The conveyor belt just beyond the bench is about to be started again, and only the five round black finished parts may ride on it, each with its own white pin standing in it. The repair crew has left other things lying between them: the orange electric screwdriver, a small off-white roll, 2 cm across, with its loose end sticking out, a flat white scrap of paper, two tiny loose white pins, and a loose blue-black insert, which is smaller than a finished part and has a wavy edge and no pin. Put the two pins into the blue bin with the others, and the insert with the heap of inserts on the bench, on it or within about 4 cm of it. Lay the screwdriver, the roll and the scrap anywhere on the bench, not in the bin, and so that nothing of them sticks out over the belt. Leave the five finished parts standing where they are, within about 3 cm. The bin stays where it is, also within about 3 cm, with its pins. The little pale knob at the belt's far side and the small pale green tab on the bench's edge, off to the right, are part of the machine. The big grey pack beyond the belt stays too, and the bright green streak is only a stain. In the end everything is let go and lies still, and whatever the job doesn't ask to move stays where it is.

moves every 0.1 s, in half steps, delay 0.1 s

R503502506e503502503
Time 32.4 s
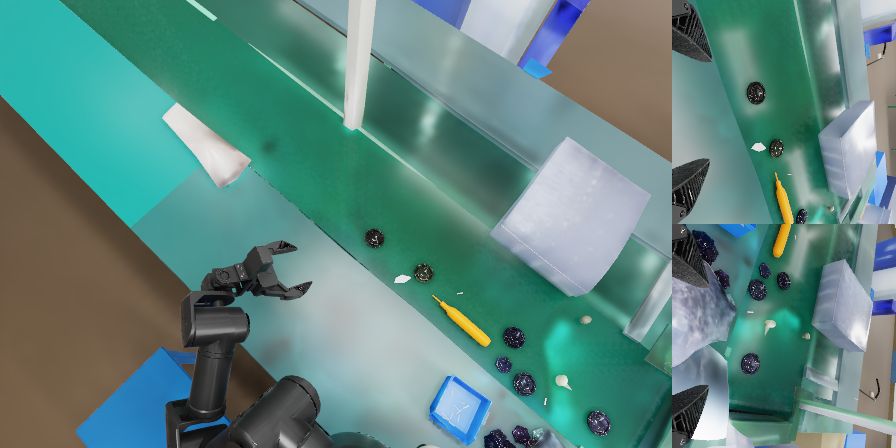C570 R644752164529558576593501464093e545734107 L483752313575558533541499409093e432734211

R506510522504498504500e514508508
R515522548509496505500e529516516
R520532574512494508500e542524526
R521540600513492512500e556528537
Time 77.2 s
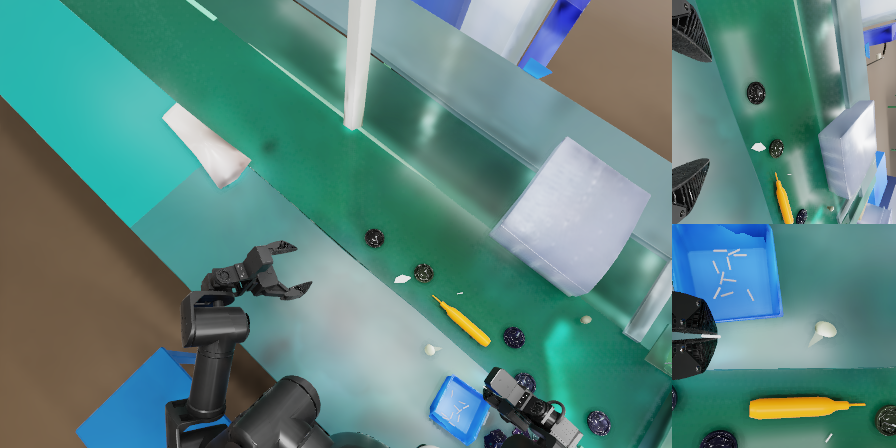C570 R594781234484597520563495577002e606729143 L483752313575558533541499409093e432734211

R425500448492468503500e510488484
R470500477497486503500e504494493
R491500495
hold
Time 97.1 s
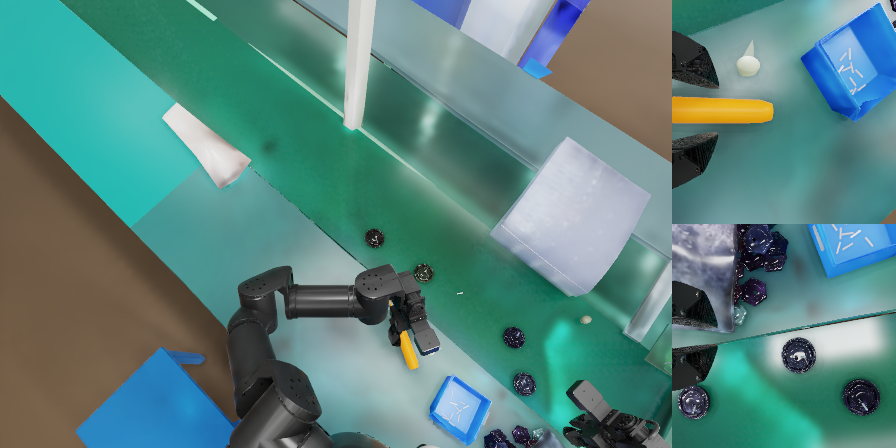C570 R642772214500600500580500560016e624704136 L550789265512591460404500470045e457725279

hold
hold
L506502506504502498500e501500501
L522506521511504491500e509500503
L546510538519508485500e517500505
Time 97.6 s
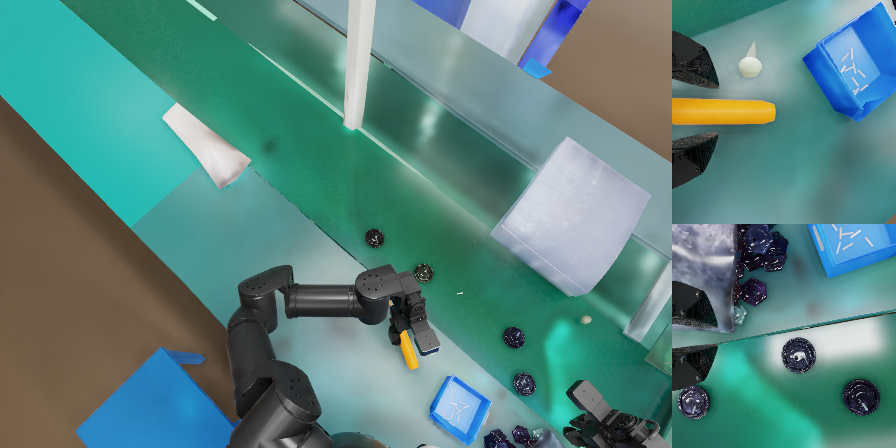C570 R642772214500600500580500560016e624704136 L551789267513592463404502471045e458725279

L566514555528512479500e528500508
L587512566536516474500e536500509
L598508571543522469500e541498509
L608500569546530469500e547496512
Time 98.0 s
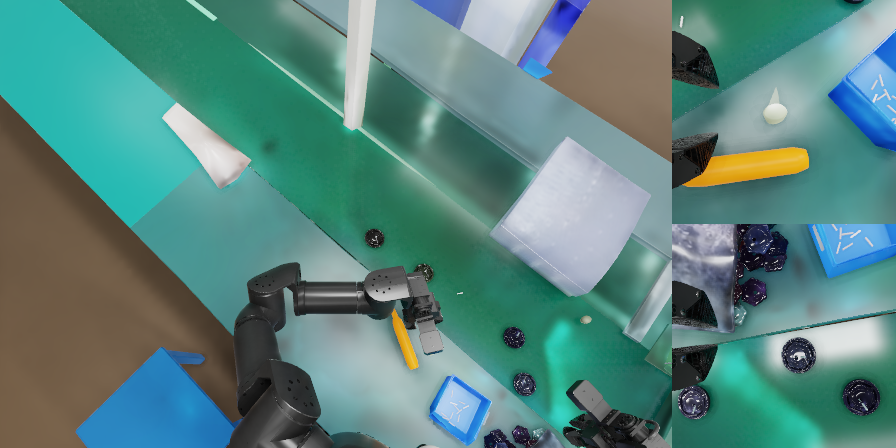C570 R642772214500600500580500560016e624704136 L566791279527595483404524484045e463724281

L609496562547538471500e554492513
L610494552550544473500e558490514
L603496537549550478500e561486514
L591502520546556483500e561482514
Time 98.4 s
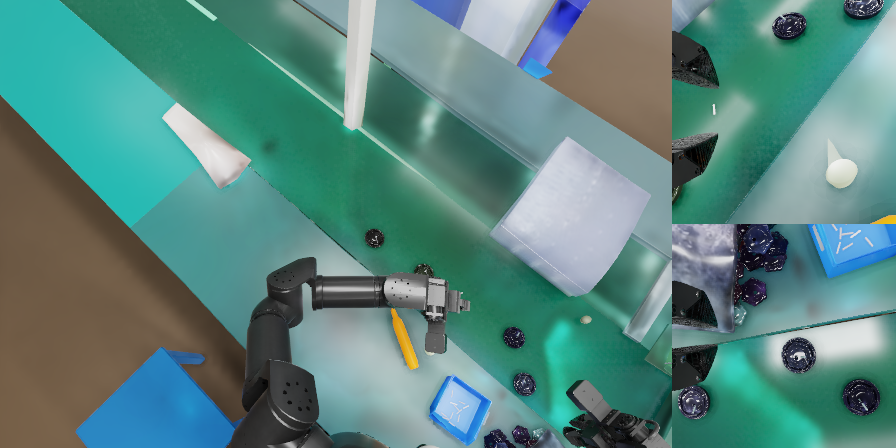C570 R642772214500600500580500560016e624704136 L589790291546589506413543524045e473723283

L572512514545558490500e561478514
L553522509541560500500e560476513
L531532508537558508500e560472510
L512536514531552513500e554472510
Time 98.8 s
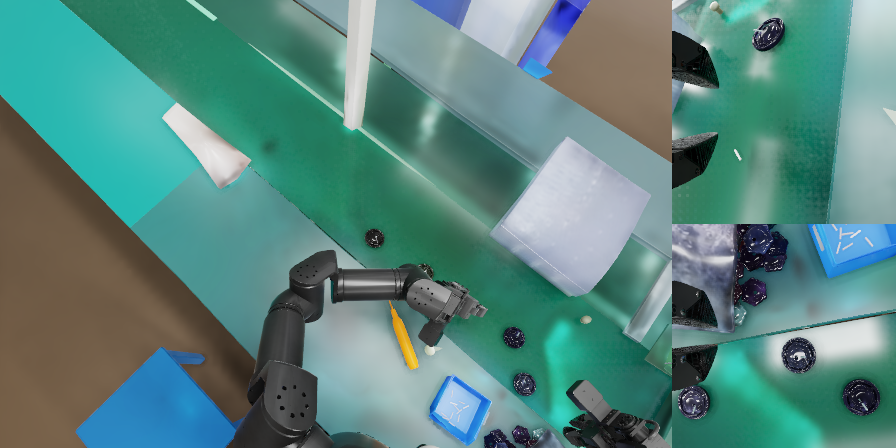C570 R642772214500600500580500560016e624704136 L602793293555583511437532570045e485719286

L492540520527546521500e550472509
L481536529523538522500e547472506
L474530533520532522500e537474505
L470526535516524521500e530478503
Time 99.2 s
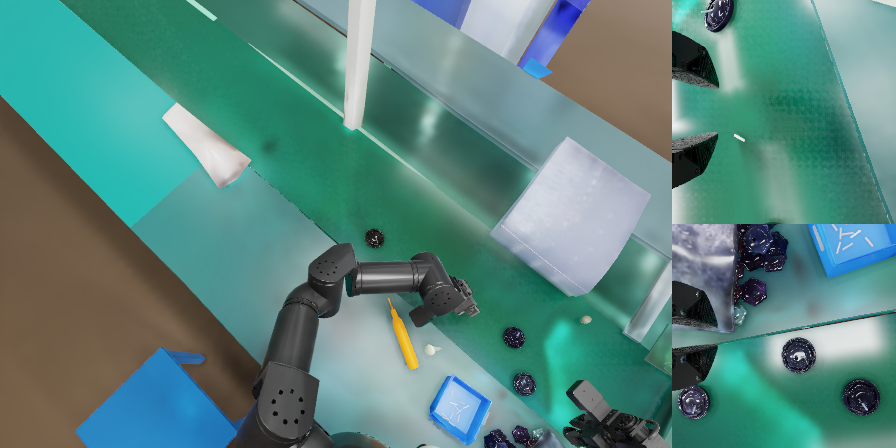C570 R642772214500600500580500560016e624704136 L600800298547588510461510591045e494713287

L477516527510516515500e523484502
L485510519507508510500e513490501
L493504507e506496500
hold
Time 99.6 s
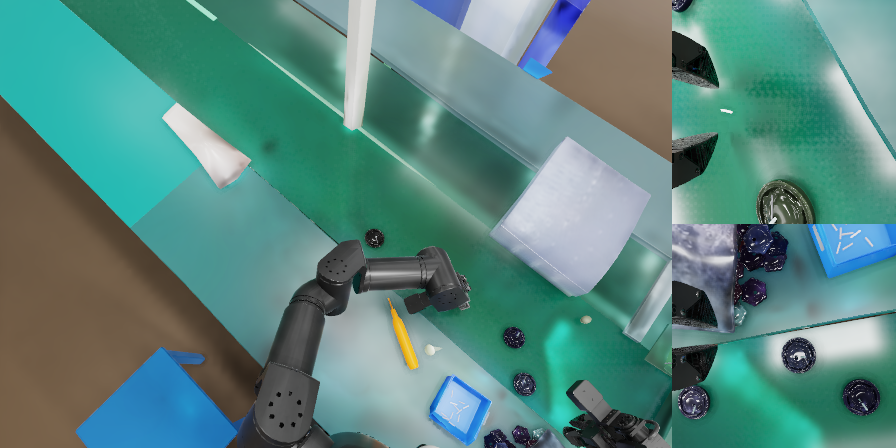C570 R642772214500600500580500560016e624704136 L596803302539591513470500595045e498710288

hold
hold
hold
L501504501500500500472
L504508501500500500472
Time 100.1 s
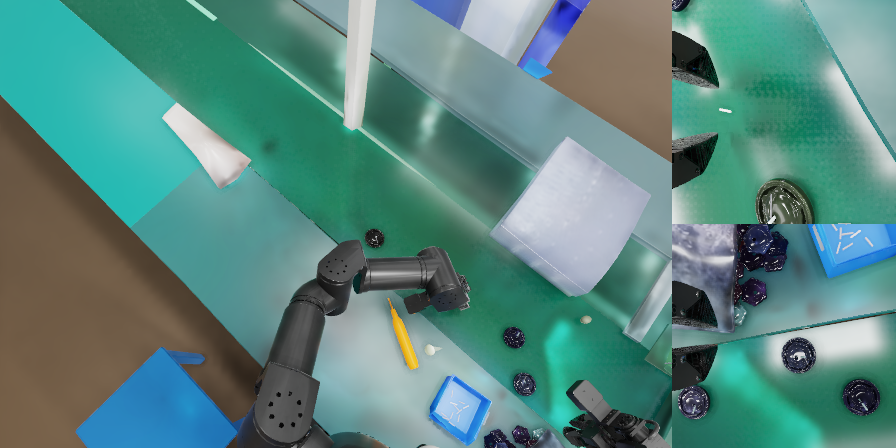C570 R642772214500600500580500560016e624704136 L596804303539591513470500595042e498710288

L504510501500500500479
L506508500500500500492
L504508501
L503508500
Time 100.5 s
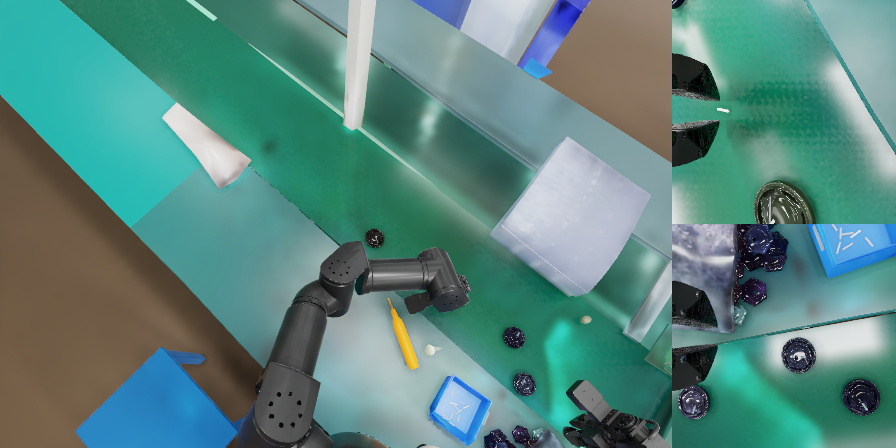C570 R642772214500600500580500560016e624704136 L597805303539591513470499595018e500711287

L503508500
L503508500
L503508500
L503510500
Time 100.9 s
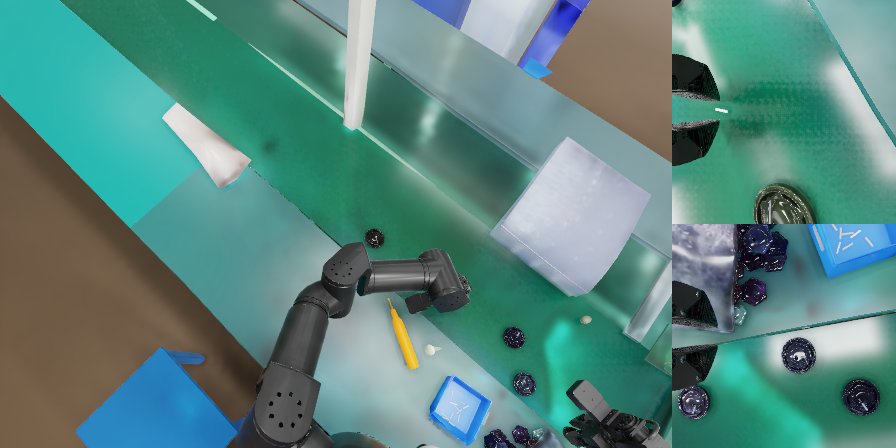C570 R642772214500600500580500560016e624704136 L597807303539591513470499595018e501711286

L503510500
L503508500
L503508500
L503508500
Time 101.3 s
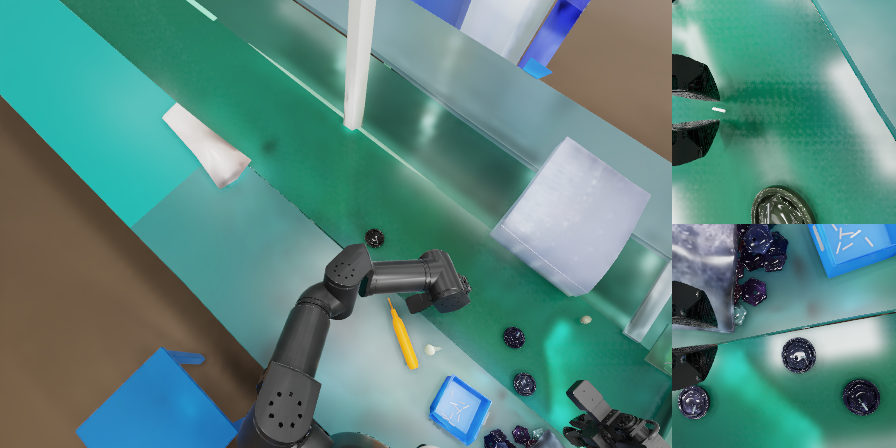C570 R642772214500600500580500560016e624704136 L598808303539591513470499595018e502711286

L501506499
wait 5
L499504499
L499504499
L497504500
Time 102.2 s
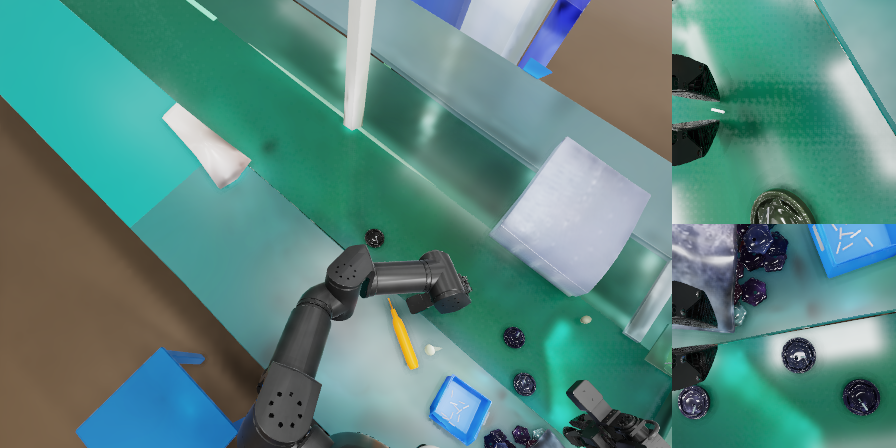C570 R642772214500600500580500560016e624704136 L599809303539591513470500595018e502711285

L497504500
L497504500
L497504500
L497504500
L497504500
L496504499
L496504499
L496504499
L496504499
L496502499
L496502499
L496502499499500501495
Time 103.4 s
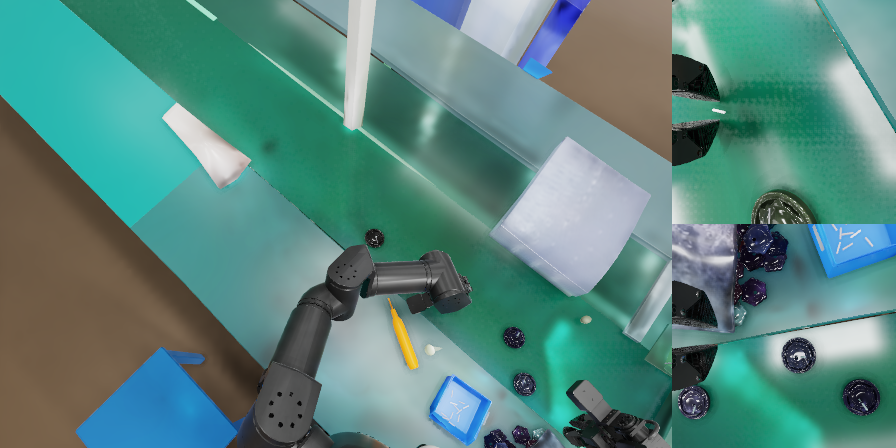C570 R642772214500600500580500560016e624704136 L599809303540591513470500595018e502711285

L497502500499500501495
L496502502499500501493
L496502502501498501494
L496502502501498501494
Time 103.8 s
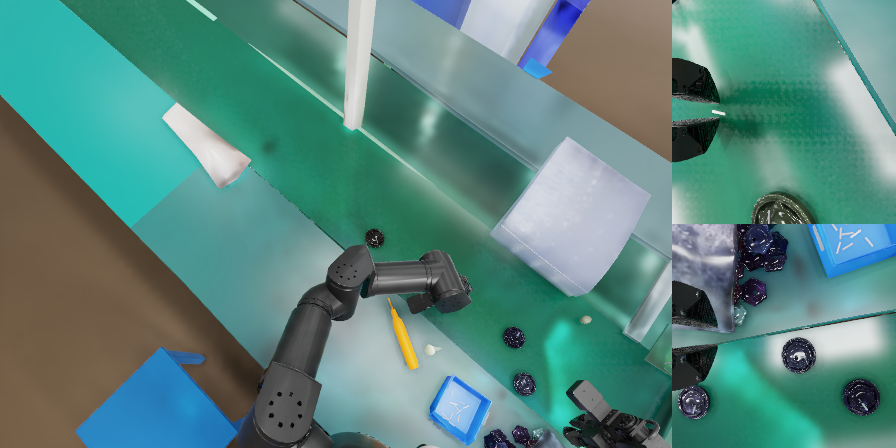C570 R642772214500600500580500560016e624704136 L599809303539591512470500595012e503711285

L497502503500500500495
L496502504500500500495
L496502507501500501495
L496502507
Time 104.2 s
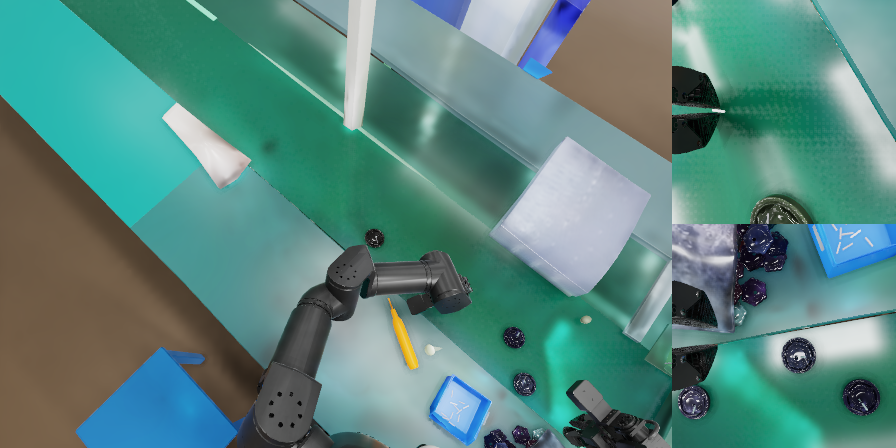C570 R642772214500600500580500560016e624704136 L599809302540591512470501595002e502712285

L496502507
L497502506
L497502506
L497490506501498501506
L496478504
L500468503
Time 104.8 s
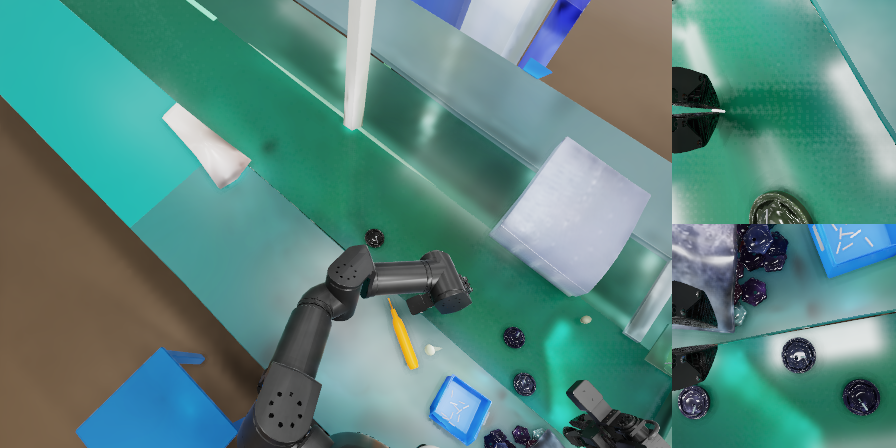C570 R642772214500600500580500560016e624704136 L598809303538592513469499595002e502711285

L513456504
L517452502
L517452502
L517454502
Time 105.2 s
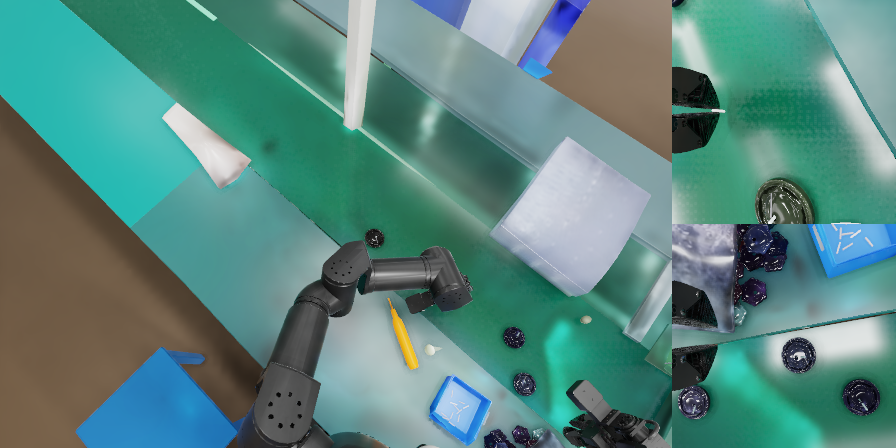C570 R642772214500600500580500560016e624704136 L596804303537592513469499595002e501710287

L517466502
L516478501
L513484501
L513484501
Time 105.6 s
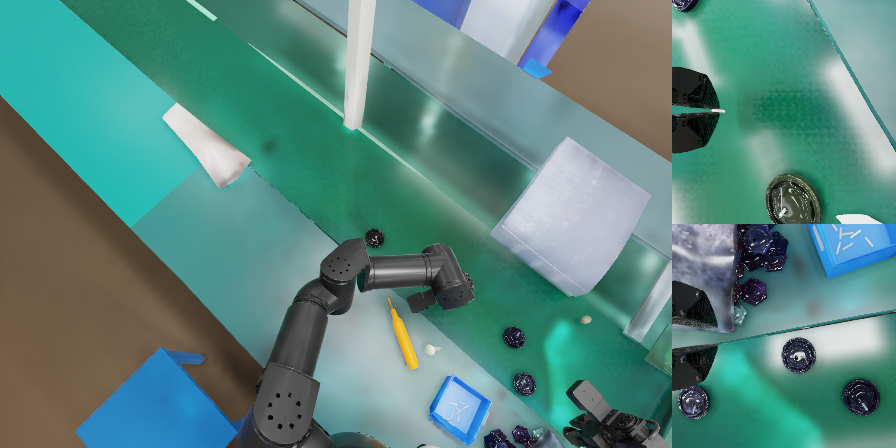C570 R642772214500600500580500560016e624704136 L596801303537592513469499595002e500709288

L513486501
L514484500
L511488500
L507492501
L504498501
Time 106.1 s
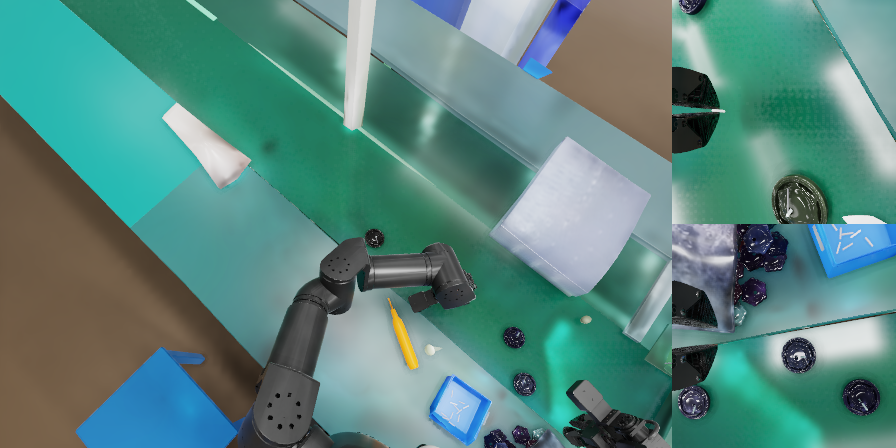C570 R642772214500600500580500560016e624704136 L598799303538591513469499595002e500708288

hold
hold
hold
L504498493e500500500
L513490469499502499500e507498498
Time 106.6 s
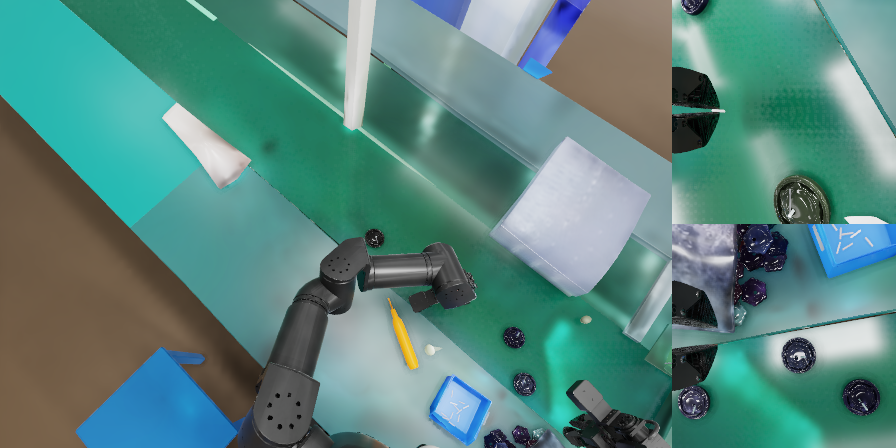C570 R642772214500600500580500560016e624704136 L598799303539591513469500595002e501708288

L527482434496506499500e513498495
L536474401496508499500e521496492
L536468375494510500500e527494489
L527464355494512503500e531494488
